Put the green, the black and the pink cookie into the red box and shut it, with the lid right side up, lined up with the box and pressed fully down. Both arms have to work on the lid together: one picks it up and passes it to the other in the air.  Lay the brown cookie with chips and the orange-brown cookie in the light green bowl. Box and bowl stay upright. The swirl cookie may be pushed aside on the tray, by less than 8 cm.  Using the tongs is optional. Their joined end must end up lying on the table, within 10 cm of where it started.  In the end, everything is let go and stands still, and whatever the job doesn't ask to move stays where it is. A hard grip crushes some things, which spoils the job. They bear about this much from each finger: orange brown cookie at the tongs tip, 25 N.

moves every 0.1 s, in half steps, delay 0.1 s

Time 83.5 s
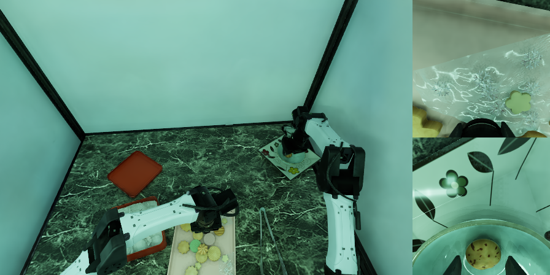C548 R589694401497599511598501518045 L489700322495599517598502517037

R492384501518502501505 L515356519526502476490
R488366497520502500500 L506350523530500476490
R471364482520502502500 L480356523527498482490
R455350464522504502500 L458342523529498482490
R462364471522506502500 L468354524527498482490
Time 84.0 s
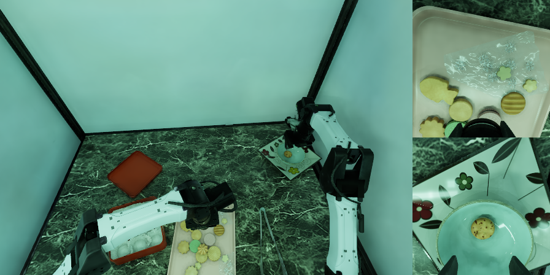C548 R588680399497599515598500518051 L488684320501598522598495517037

R447406460514506501500 L460366531527498482490
R443454454506508502500 L449390538523498486490
R442494443498510502500 L437414539521498490490
R438494445500512502500 L432418547521498488490
R437478455508514501500 L434418549521500486490
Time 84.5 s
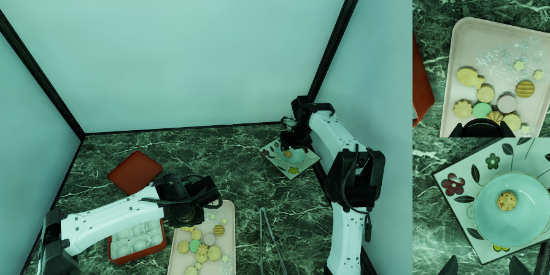C548 R579674388495599513598502518051 L476672318501597523598495518037

R437468457510514501500 L436418549521502484490
R454460474514514499500 L460424545521504484490
R454464472512514501500 L459438543521504486490
R452472466510514499500 L453452543519504487490
R446480452506514498500 L435462541517502489490
